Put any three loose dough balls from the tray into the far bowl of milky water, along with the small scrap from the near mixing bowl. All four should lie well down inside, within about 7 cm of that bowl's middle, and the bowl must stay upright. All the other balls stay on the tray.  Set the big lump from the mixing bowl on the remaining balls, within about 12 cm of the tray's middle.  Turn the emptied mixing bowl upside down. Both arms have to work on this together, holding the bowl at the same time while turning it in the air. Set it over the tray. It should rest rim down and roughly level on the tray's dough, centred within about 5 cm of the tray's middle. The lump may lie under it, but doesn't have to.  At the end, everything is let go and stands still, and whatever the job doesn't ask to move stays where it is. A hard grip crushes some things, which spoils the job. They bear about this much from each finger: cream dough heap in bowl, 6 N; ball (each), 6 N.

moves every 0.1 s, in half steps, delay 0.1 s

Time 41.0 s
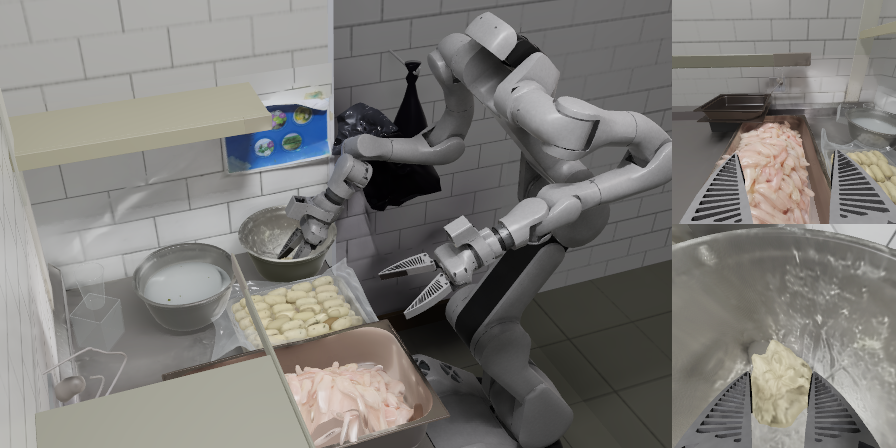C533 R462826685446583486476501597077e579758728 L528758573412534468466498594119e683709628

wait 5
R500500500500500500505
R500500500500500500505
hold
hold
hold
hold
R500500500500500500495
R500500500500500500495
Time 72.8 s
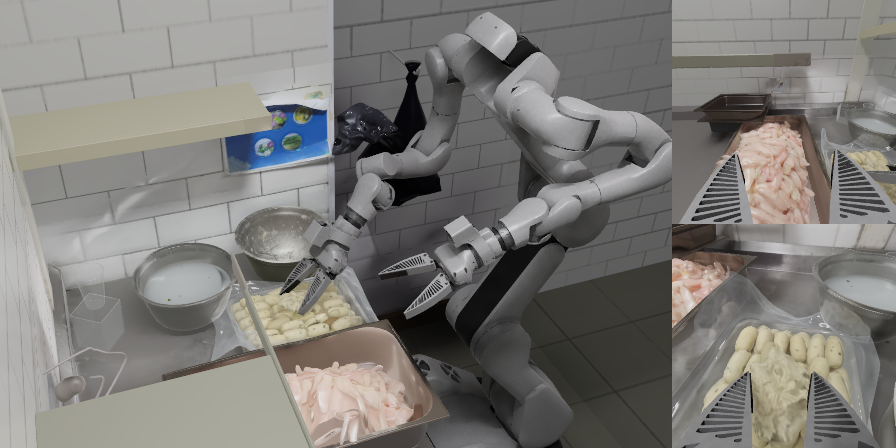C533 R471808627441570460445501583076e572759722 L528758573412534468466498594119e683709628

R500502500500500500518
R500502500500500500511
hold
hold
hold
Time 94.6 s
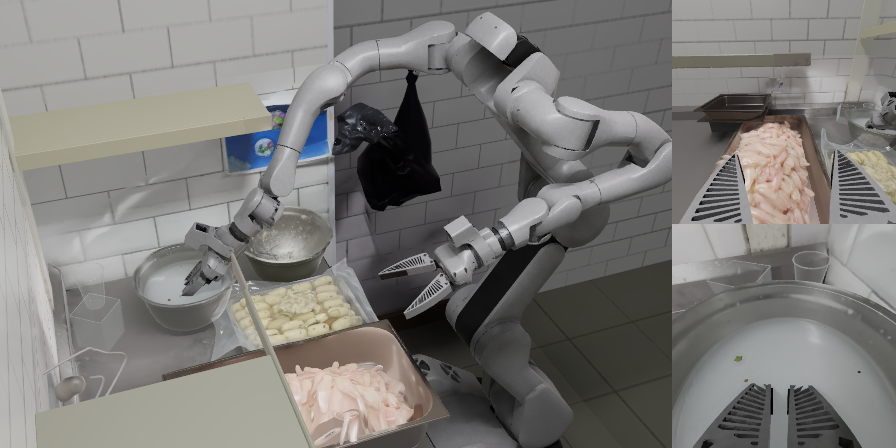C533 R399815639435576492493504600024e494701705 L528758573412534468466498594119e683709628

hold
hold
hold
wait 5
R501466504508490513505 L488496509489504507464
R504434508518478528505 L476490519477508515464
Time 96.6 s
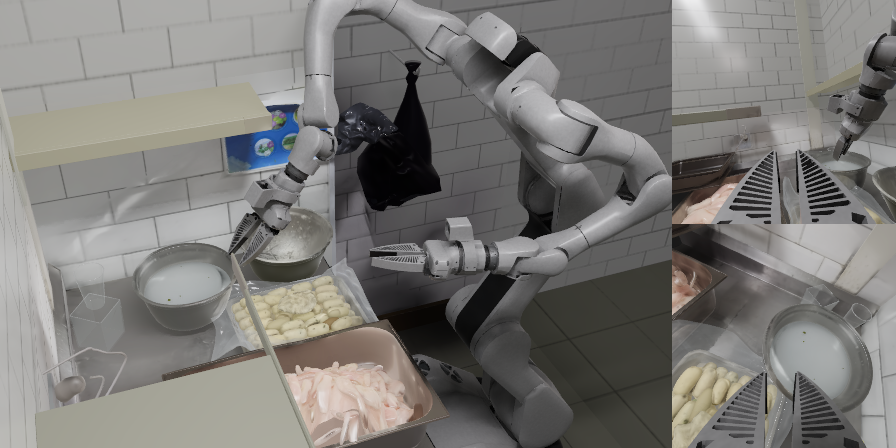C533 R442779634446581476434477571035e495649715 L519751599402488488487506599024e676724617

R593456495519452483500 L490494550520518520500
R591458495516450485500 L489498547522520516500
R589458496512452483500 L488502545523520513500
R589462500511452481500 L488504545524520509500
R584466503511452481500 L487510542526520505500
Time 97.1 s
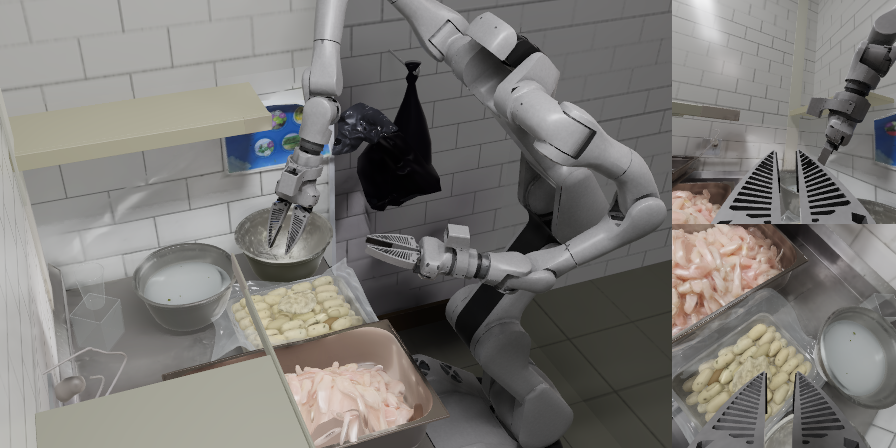C533 R468770633474592470407484534035e503633718 L517751611403475499503484599024e669733609

R579468505511452483500 L486514539527520501500
R570472506508452484500 L484520539527518497500
R565476509506452483500 L484524539527518495500
R556482510504452484500 L483526536528518493500
R548486509503452486500 L481528536528518493500
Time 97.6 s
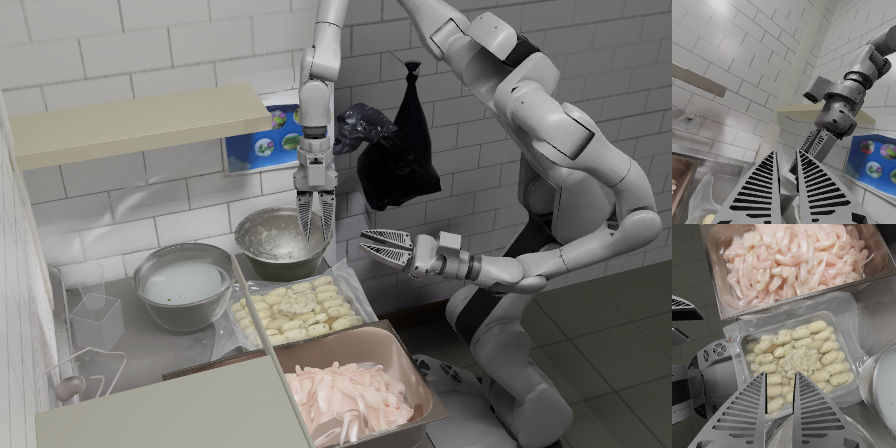C533 R489765634504596472401501490035e506629719 L513755620404475507517459590024e664736603

R540492506501450485500 L480528537527516491500
R537500509500450487500 L480528537528516489500
R529508513500450489500 L482526538528516489500
R522512516501448492500 L484526539528514489500
R515516518499448496500 L484528539528514487500
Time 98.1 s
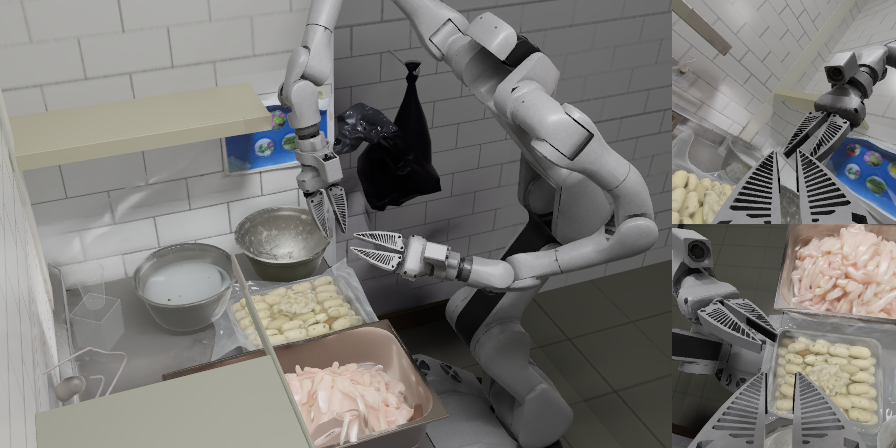C533 R500763637526594480416512447035e503633719 L509763629403481514523437574024e662738599

R511516517499448497500e479536488 L483528541527514484500
R506518519501448498500 L484528543527512484500
R502518513499448497500 L485530541528512482500
R497522514500446500500 L483532541526512482500
R496526516499446502500 L484532545524512481500
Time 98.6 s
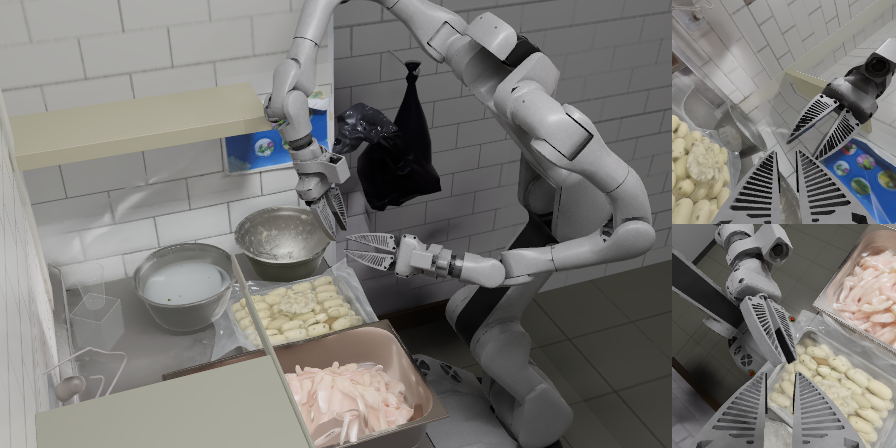C533 R501766642534594494449513415035e499641715 L505771638403491521519417553024e660740598

R492528516501446503500 L485534548525510479500
R489530517501446503500 L486534546525508479500
R485534518501446503500 L486536546523508477500
R482536521503446503500 L484536545523508477500
R478538520504446501500 L485536548522508476500
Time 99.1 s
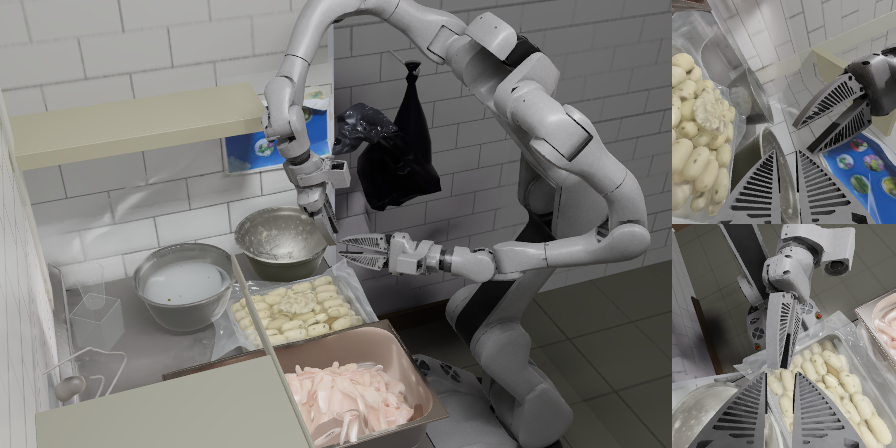C533 R498773647530595511494513401035e495650707 L502781649404505527504406533024e657742598

R478540520504446501500e498538448 L484536550520508475500
R475544521506446502500e501538443 L488532551520508475500
R470544525508446503500 L490530552517508476500
R470544525510448502500 L495522549514508479500
R473544522509448499500 L496516545512506483500
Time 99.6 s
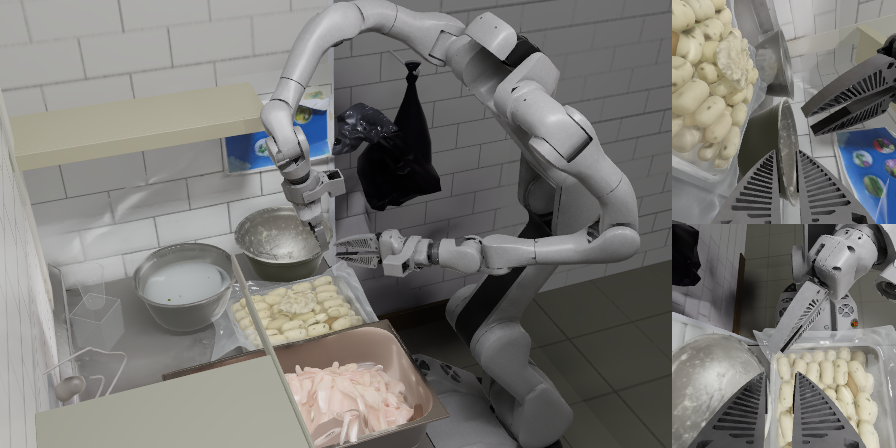C533 R490782653519594527539519410035e495660696 L499791661409521535484403517024e653745600

R472542524511450498500 L498510540509506486500
R474538525511454498500e511552453 L498510533509506488500
R489524513507472498500e510526467 L497502520505504493500
R498510506504490499500 L498498510
R497504503 L499496504
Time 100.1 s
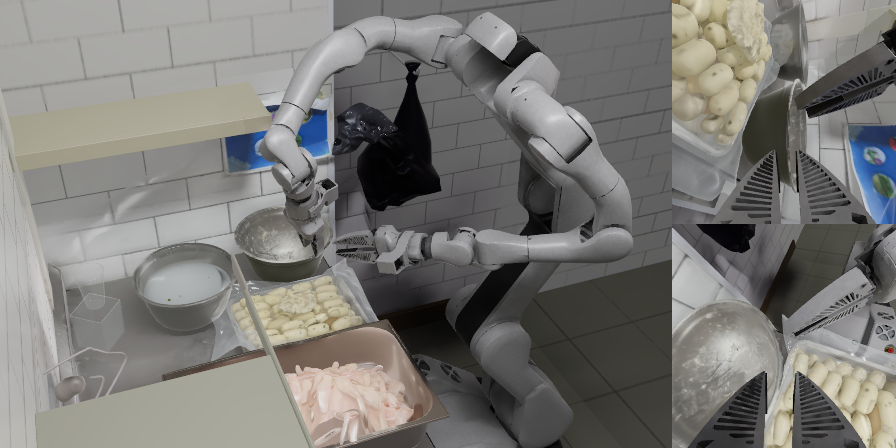C533 R484789658508592539567524430035e496671687 L499794668413528540475404512024e651747602

R496504505 L499496504
R499502504 L499496504
R499502504 L499496502
hold
hold
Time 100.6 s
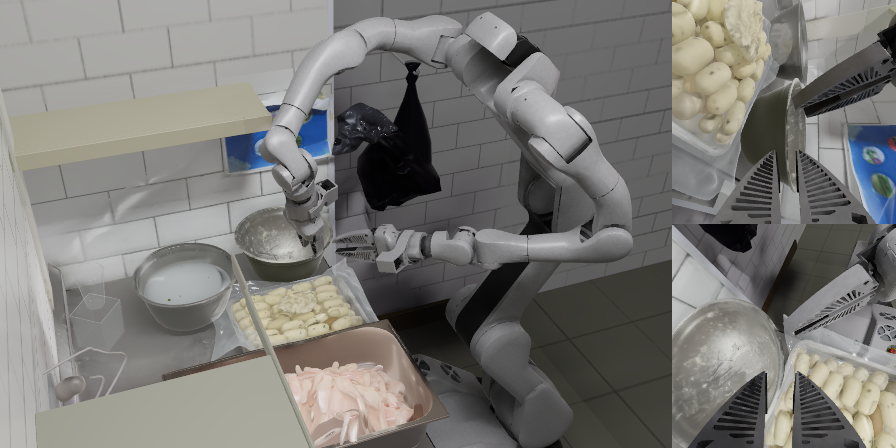C533 R484790658508592539567524430035e496672686 L499794668413528541475404512024e651747602

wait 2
R502514505 L492504505
R506526513 L482506508
R507536517 L477510511
R505540517 L475510510
R503536514 L478508509
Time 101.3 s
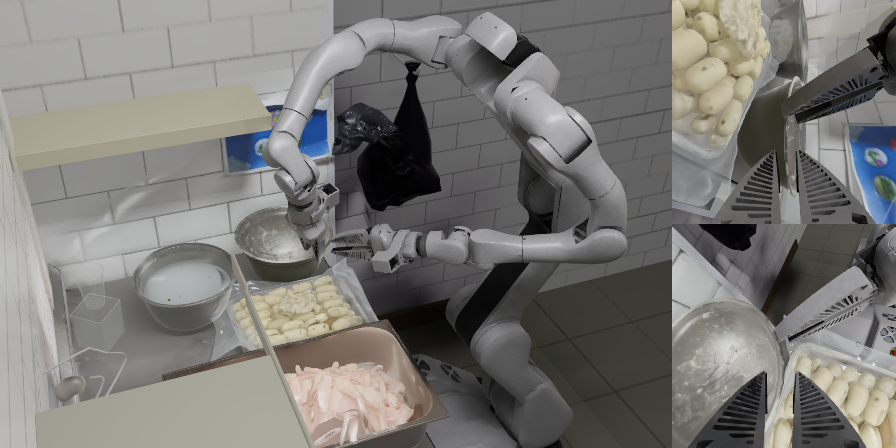C533 R485795661508591540567525430035e495673687 L496795670413528541475404511024e648749604

R502532511 L480506508
R500526511 L485506505
R501522509 L488506504
R499514504 L492506504
R497506501 L497504503
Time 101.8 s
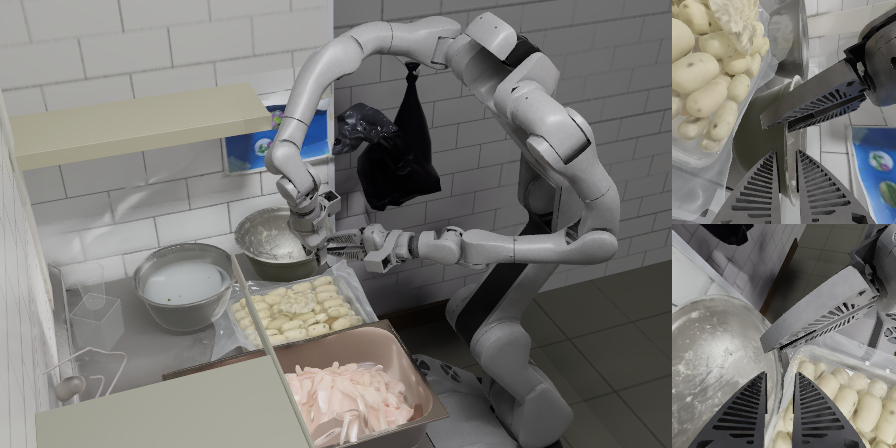C533 R486801663508591540567524430035e495677689 L492796671413528541475404511024e644751605

R496502501
R496502501
R496502501
R496500501
R496500499
hold
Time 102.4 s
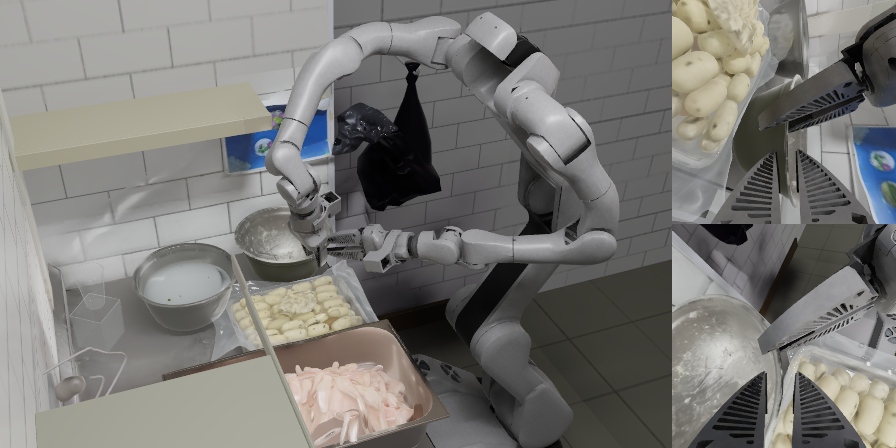C533 R486802663508591540567524430035e495677689 L492796672413528541475404512024e644751605

hold
hold
hold
L500500500500500500495
L500500500500500500495
L500500500500500500492
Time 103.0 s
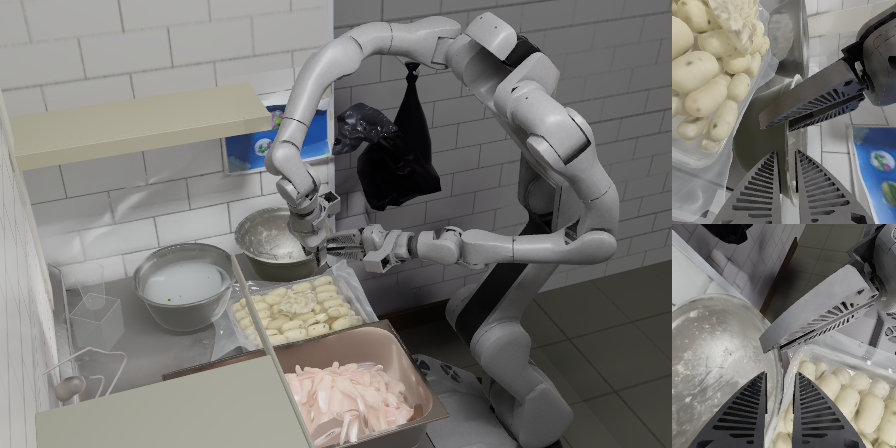C533 R486801663508591540567525430035e495677689 L492796672413528541475404512020e644751605

L500500500500500500492
L500500500500500500493
L500498500500500500495
L500498500500500500495
L500498500501500503495
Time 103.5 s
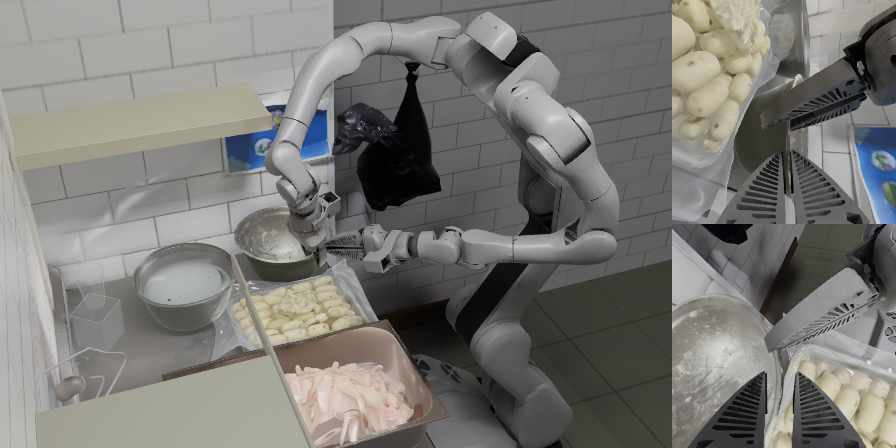C533 R486801663508591540567525430035e495677689 L492796672413528541474404512008e644751605

L500498500501500503495
L500496500500500500506
hold
hold
hold
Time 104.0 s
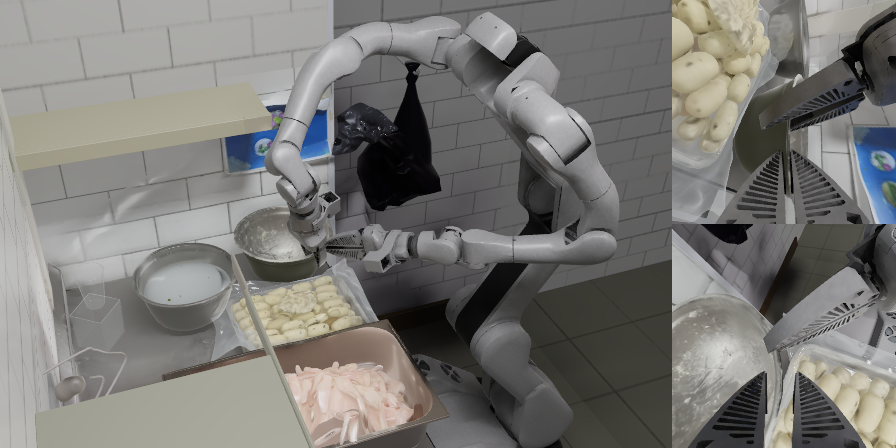C533 R486801663508591540567525430035e495677689 L492796671413528541475404512008e644751605

hold
R502500501500500500464
R500500500500500500464
R503500499498500499484
R503500497498502499489
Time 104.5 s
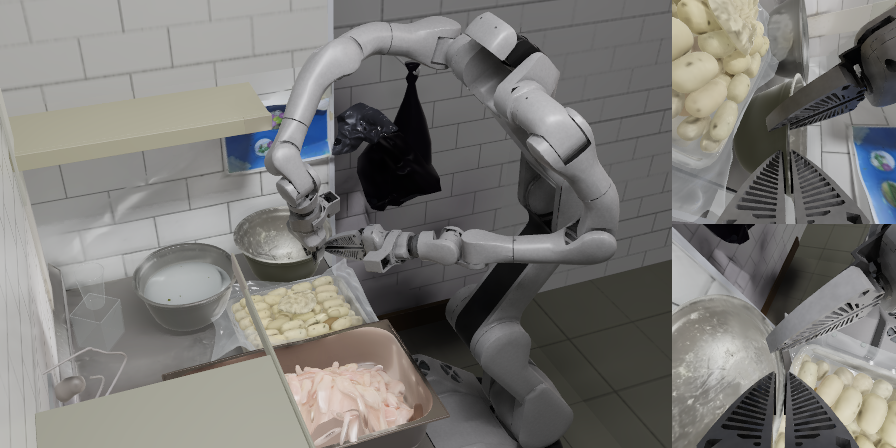C533 R485802664507591540567525430012e495677689 L492796671413528541475404512008e644751605

R503500497498500499489
R501498496500500500489
hold
hold
hold
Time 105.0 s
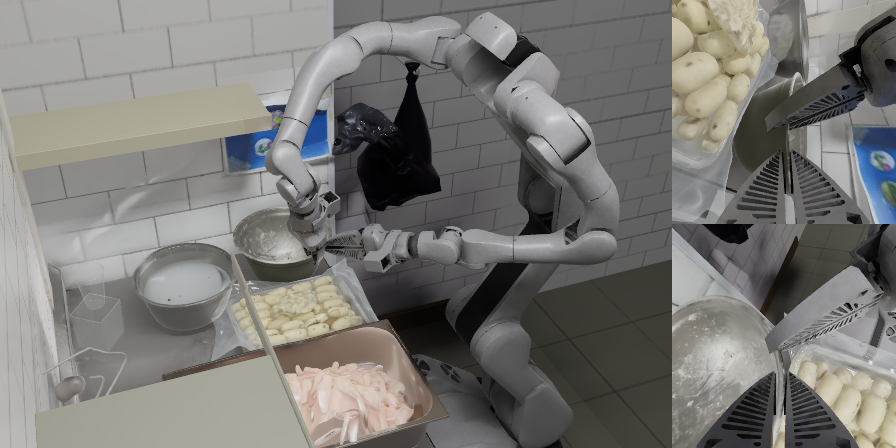C533 R485802664507591540567525430012e495676689 L492796671413528541475404512008e644751605

hold
R503478491497502501490 L501480492499502502500
R502456482 L502458482
R500432470497502503490 L504436472497502503500
R502420467496500505491 L505424468496500505500
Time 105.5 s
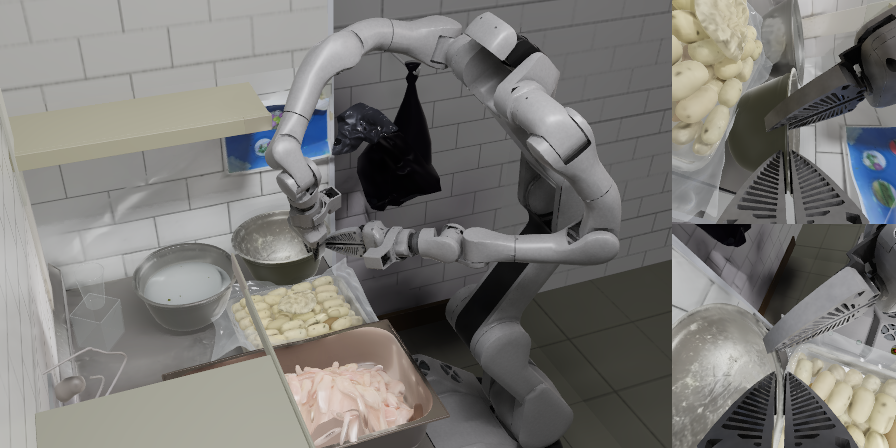C533 R486796661508592538566524429010e495672689 L492790669413527541476404513006e645750604

R503408452494496506491 L506416453494498506506
R504404437491494507492 L507416439492494505500
R507412422487490506492 L507422428488490504500
R508420414485486505492 L505432421486488503500
R510430408483484505492 L506442413483484505500
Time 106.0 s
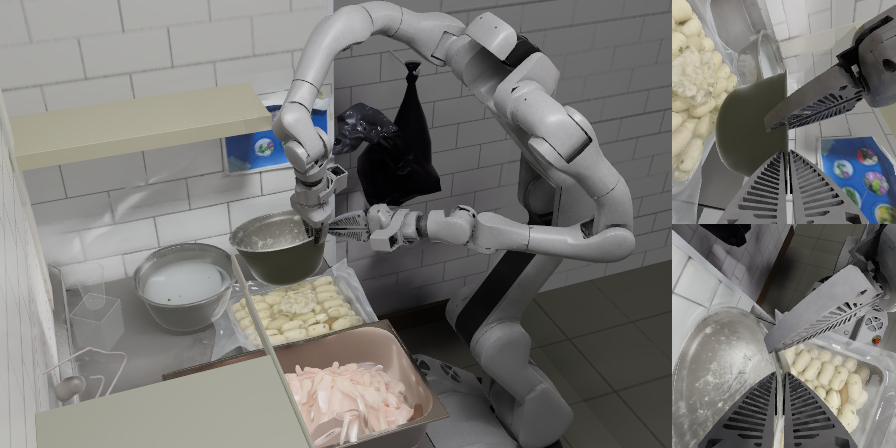C533 R487775646501595531568522430009e499657686 L493770655410526535479404519005e652745601

R512434402482484504492 L507448409481482506500
R516442397480482503492 L509456403480482503500
R517448395477480504492 L510462402478482503500
R521454395476480502492 L515468401476480502500
R524458394476480502492 L517472400477480500500
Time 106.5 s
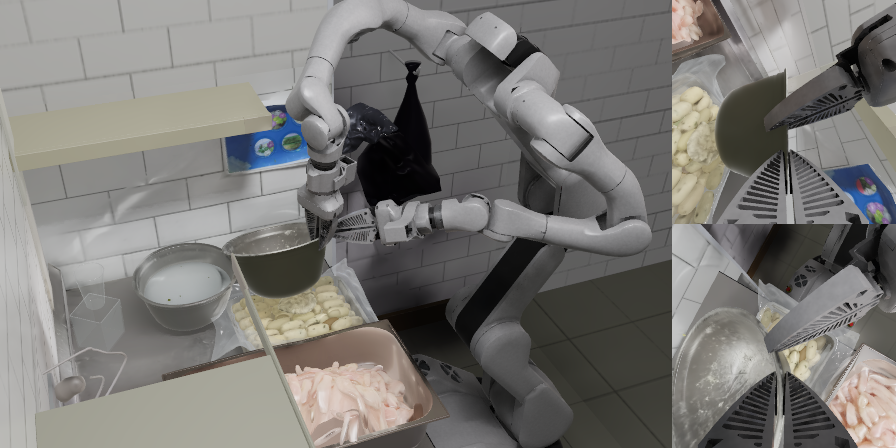C533 R490761621494599514578513439009e503651681 L495757631405527516480408534005e660740600

R530464394475480499492 L522478397477478498500
R536470394475478499492 L527484397475476497500
R544478397474476497492e499528485 L534492400476476496500
R548482396474476495492e497536484 L539496399474476495500
R555486401473478492492 L544498401475476493500
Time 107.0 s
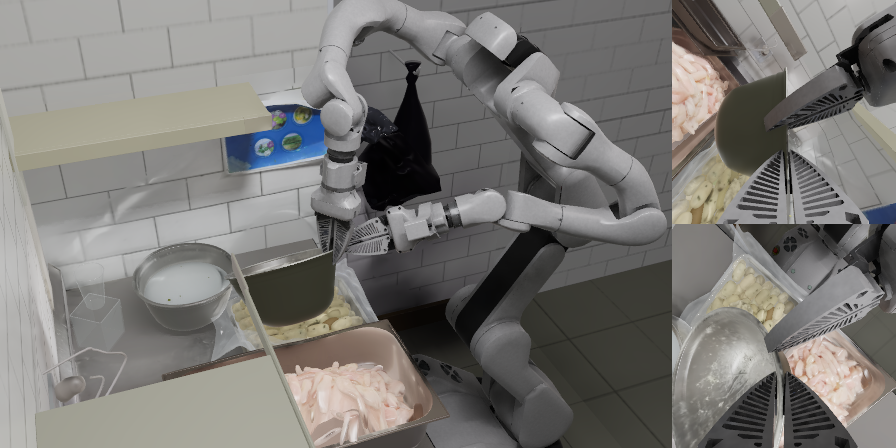C533 R498752594493599490589501454009e504653678 L501751605404528491471418549005e667733602

R559484402471478492492 L548498403473476492500
R559480407469478491492 L549494405471476492500
R558476410470480489492 L550492410471478492500
R555476418470482489492 L548490413471480492500
R554476422467482490492 L549490418471480492500
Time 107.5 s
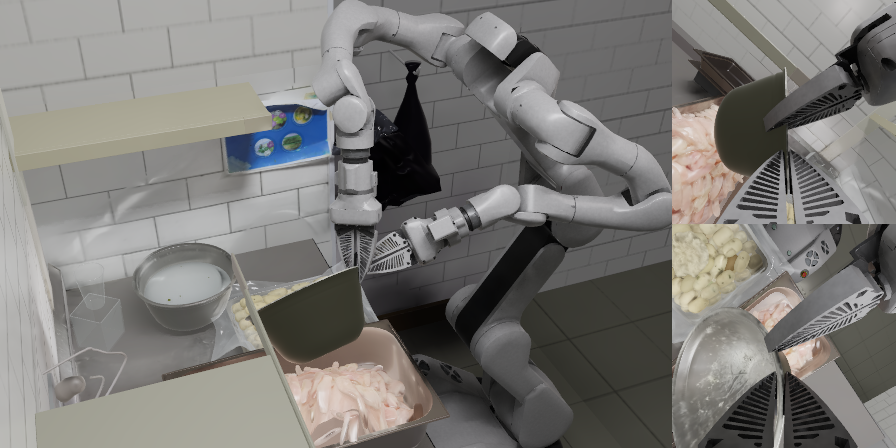C533 R511745570504593464596486474009e503660677 L512748582410527465456434561005e674726605

R551476429467482490492e480520525 L544490425469480491500
R547476436465484490492e479522529 L541490428467482490500e507488492
R539478444466486488492 L536492436467486490500e505492487
R536480449466488488492 L534494440468486488500
R531486456467490486492 L530498447468488488500
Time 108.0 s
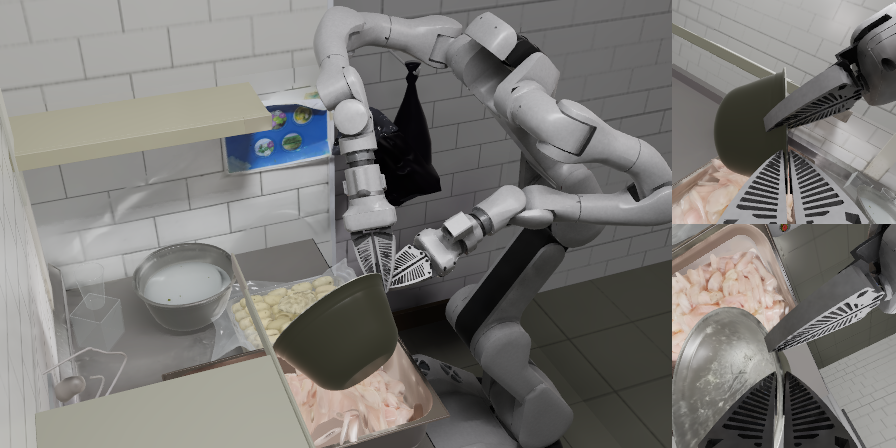C533 R523739554518578441596474495009e498667683 L522745564419521445442457569005e677723605

R527488461465490485492 L528498451466490488500
R522488468464494483492 L525498456465492485500
R519486471464496483492 L521496459465492485500
R513488477466498481492 L517496464465496485500
R509486480466498481492 L514494467466498483500
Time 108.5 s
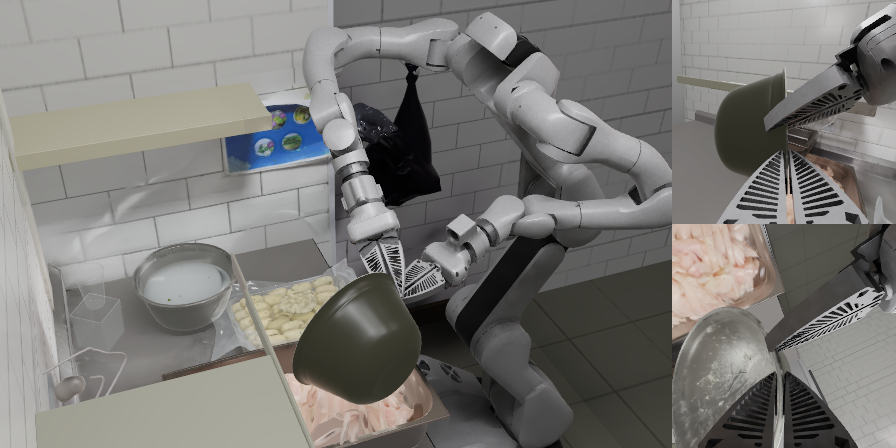C533 R529735545531554422592463511008e493683694 L528744553426512434433487573005e677722602

R507488486464500481492 L512496472466500483500
R505492491464502481492e506572543 L511498476468500482500
R503492497466504481492e509568539 L509498482468502482500
R501486498466504481492 L508490484466504481500
R499490504466504481492 L507492488466506481500
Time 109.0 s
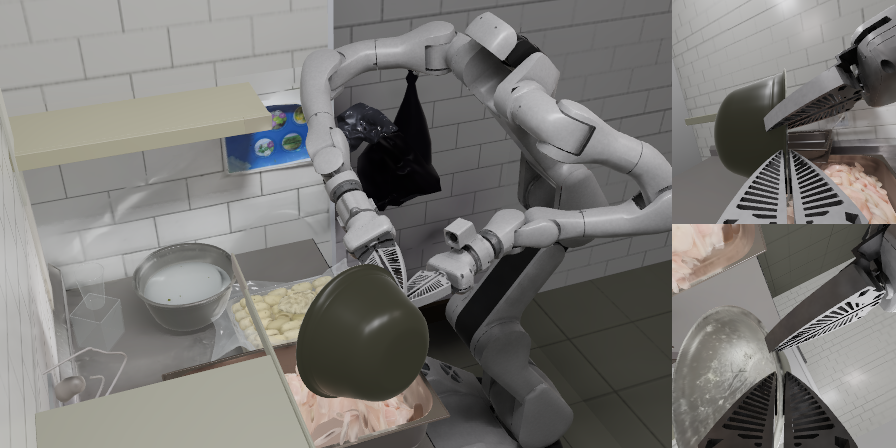C533 R530731542536524410586454523008e494701704 L531742547426503432434518573005e677720597

R497494509466506481492 L503496492466506481500e505482485
R495496515466508481492 L501496498466508481500e505484487
R493498519466510481492 L500496500468508482500
R494498523468510482492 L498494506468510482500
R492498527468510482492e546568514 L497492509468510482500
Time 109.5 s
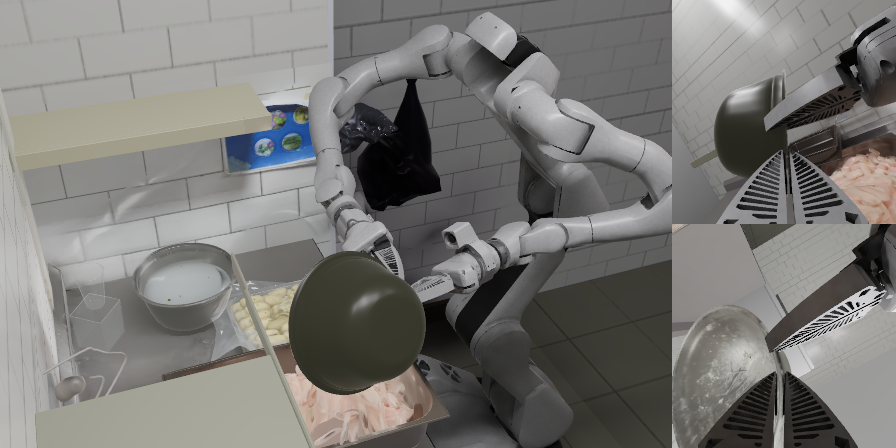C533 R528727544532491406580450532008e502720710 L531739546422495438444549567005e678715592

R490498535468512484492 L492492516468512484500
R488498538468514484492 L491492520468514484500
R487504542471516485492 L489496526469516485500
R491504543472516488492 L488496528471516487500
R497506526483510494492 L494498517483510494500
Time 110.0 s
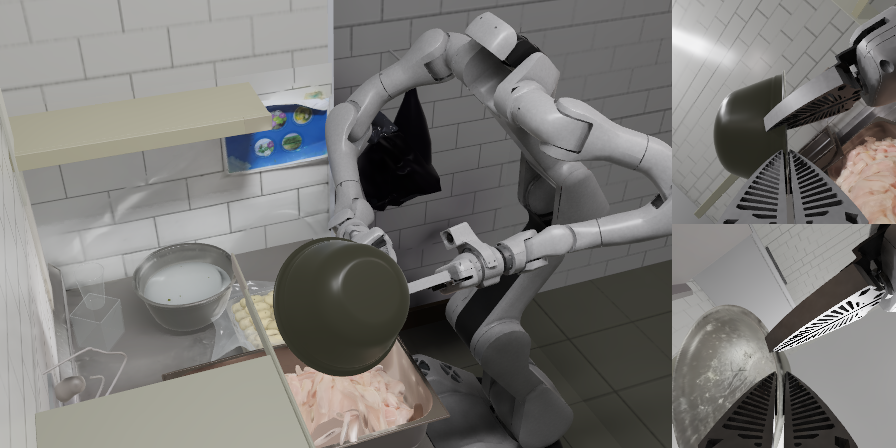C533 R523725553518462409578449537008e514736712 L528737551414491449459572556005e678708585

R503506510494504498492 L499500504494502498500
R506500502 L500494500
R506498502 L500492500
R506496502 L500492500
R506498502 L500492500
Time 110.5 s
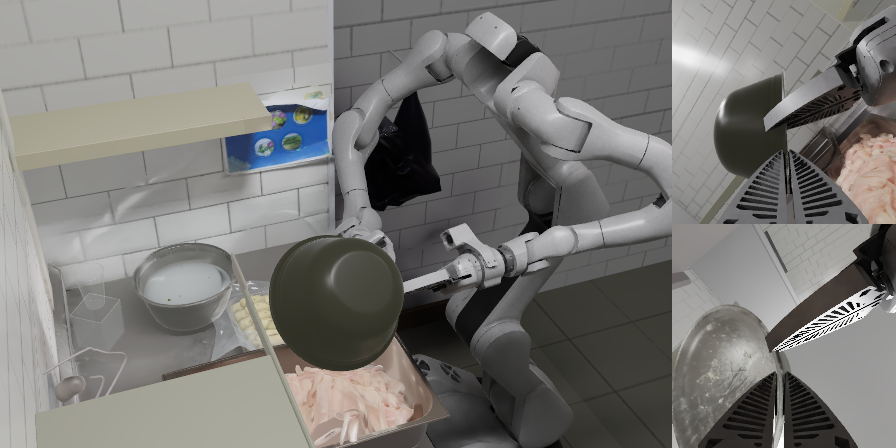C533 R523726555514457411578449537008e519740713 L528737552413491452463576553004e678706583

R506498502 L500494500
R504500501 L500496500
R504500501
R504500501
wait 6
R501508520493504491492 L501502515492506493500
R501514539485508484492 L502506530485510484500
R497528556483514477492 L500520547482516479500
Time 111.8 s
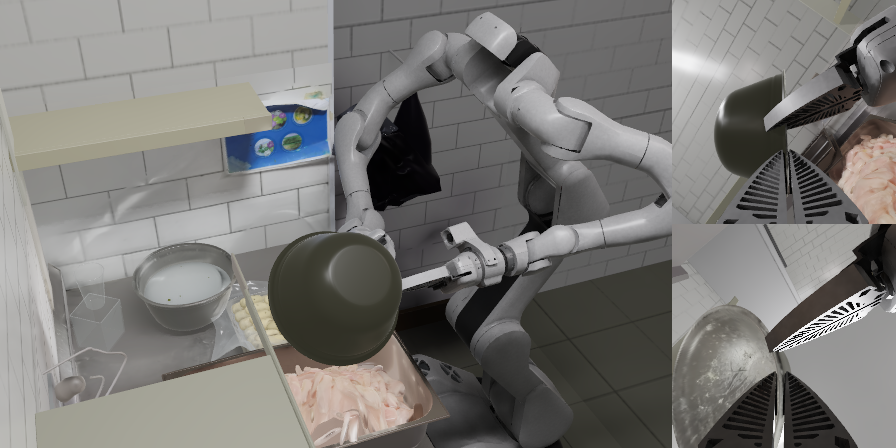C533 R522726559509451413577448537008e524743714 L528737556411492456468580550004e678704581

R493536566482518474492 L495526554481518476500
R476546577485524476492 L477536564485524476500
R462550580489526477492 L460540570489526477500
R447554583494526481492e547520536 L443544575495528479500
R438554582498526482492e532512539 L432548575499526480500
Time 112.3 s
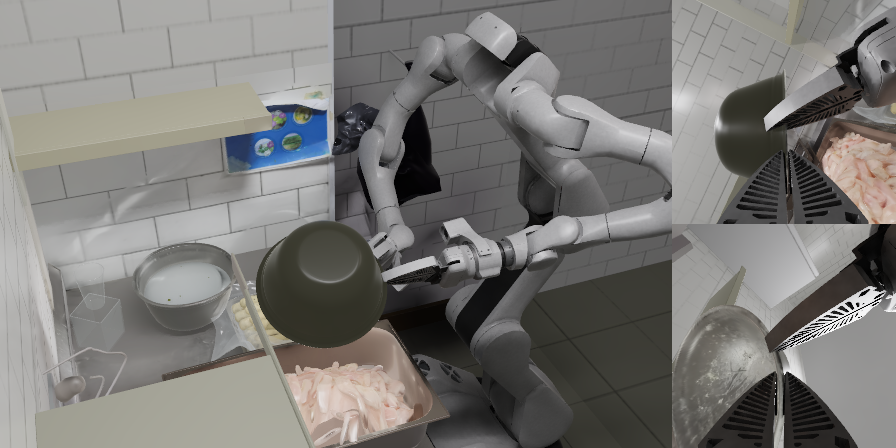C533 R515734575484442420573439530008e539752720 L522743570404503473490589544004e675699574

R435556579502524482492 L430550575502524484500
R435558579504522482492 L430552575504524484500
R439560580504522482492 L434554576504524482500
R445564582505522481492 L440558578503524480500
R454568585504524476492 L450562580502524477500e436542466
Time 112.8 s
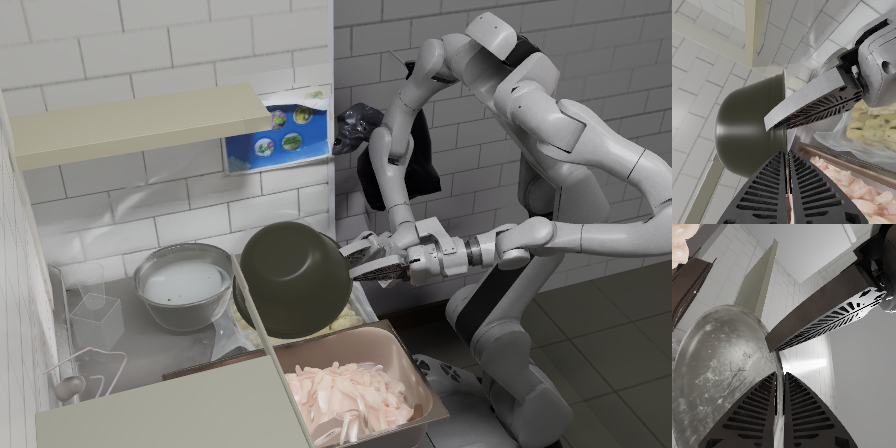C533 R499748595460448425568428514008e547754730 L506756589402519494514588546004e662708563

R462570586503524474492 L456562580501526475500e435536468
R476568578501524475492e573510528 L470560572501524475500
R485564571500522477492e578510520 L479556565500522477500
R496560558501518479492 L489554553500518481500
R501552549502514482492 L494546545502516484500
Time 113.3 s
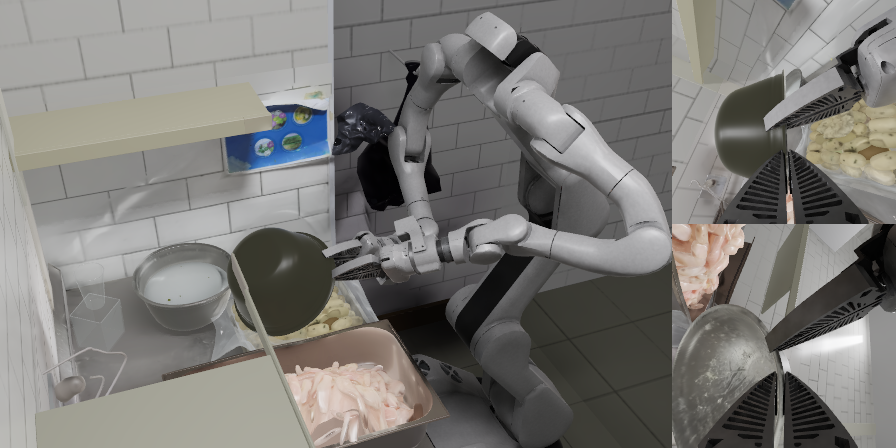C533 R491764615436460435553415500008e561755737 L498771607408537513539582541004e647715556

R503538539500512487492 L496536535500512487500
R503530533500510489492e551502506 L496528528502510490500
R503518514500504494492e537500503 L497518514500506494500
R508514503 L501512503
R506506496 L501506496
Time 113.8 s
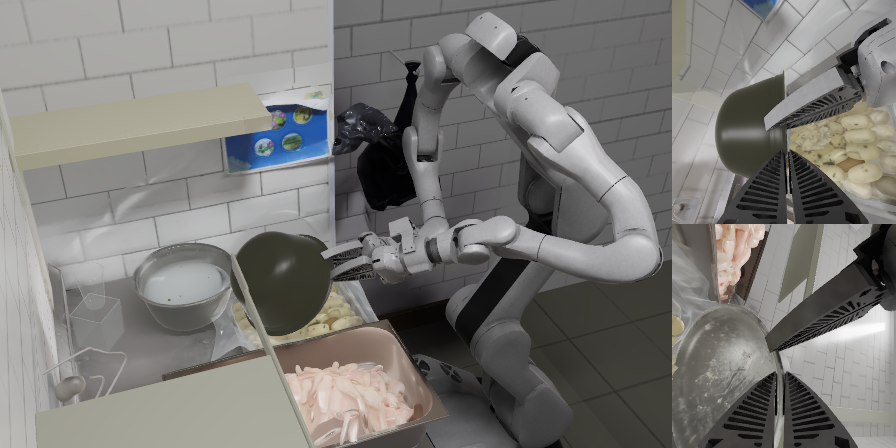C533 R491771623427466440545411495008e570756739 L497777615413545521549578538004e641718554

R506502496 L501504496
R506502496 L501504496
R506502496 L501504496
R506502496 L501504496
R506502496 L501504496
R504502495 L501504496
R504502495 L501504496
R506502496 L501504496
R506502496 L501504496
R504502495 L501504496
R504502495500498500514 L501504496
R504502495500498500510 L501504496
R503502497500498500508 L501502496
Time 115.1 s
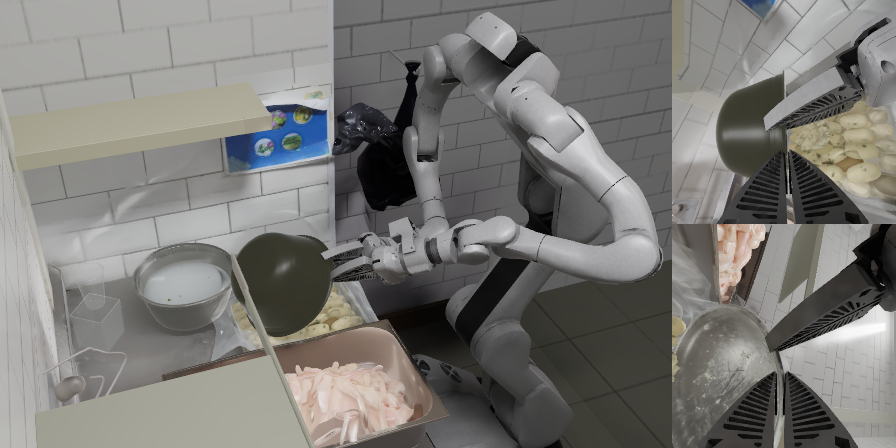C533 R491771623428466440546411496013e570756739 L497778615413545521550578538004e641718554

R499506502 L503504499
R497504501 L502506501
R497504501 L502504501
R497504501501502498519 L501504503
R497502501501502498519
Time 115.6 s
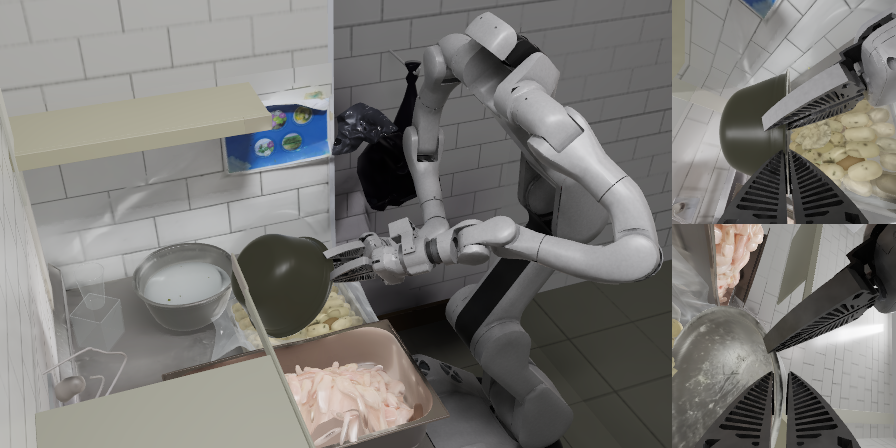C533 R491771622428466439546411496021e570756739 L497778614413545521550578538004e641717553

R499502502500500500511
hold
hold
hold
hold
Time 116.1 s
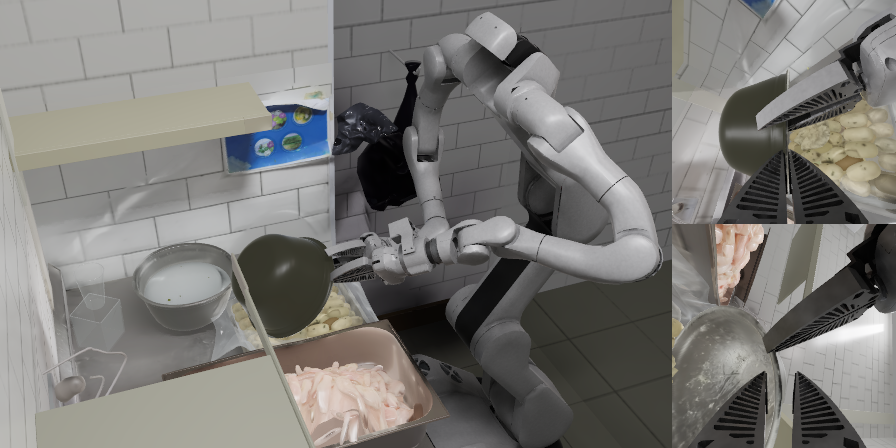C533 R491771623428466440546411496035e571755741 L497778615413545521550578538004e641718553

R522512515500494489500
R547524528499486478500
R555534543495488466500
R549536554493494459500
R537532573499498461500 L507510505496500505500
R526530592503502467500 L514520509492500510500
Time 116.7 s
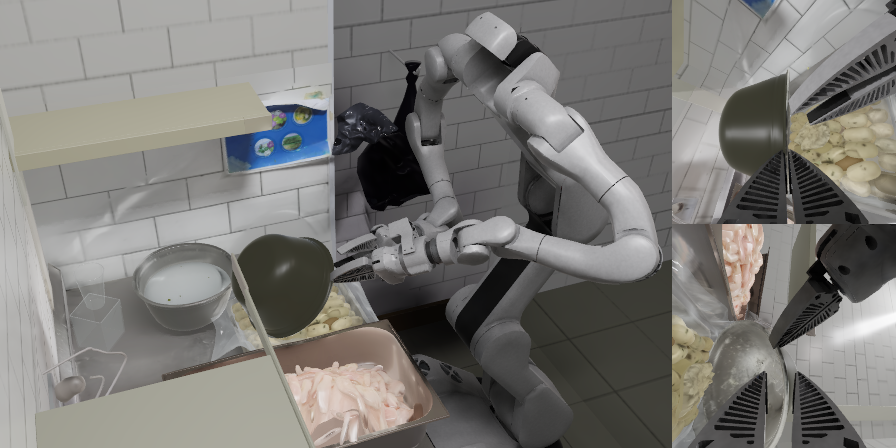C533 R501777632426481436523403502035e573749754 L497778615413545521549578538004e641718554

R505512587506504479500e511442576 L522532515488500515500
R488490574502504488500 L525540518485502518500
R490490539 L527552520484502522500
R497496514 L529558521482500525500
R499496502 L525564520480500527500
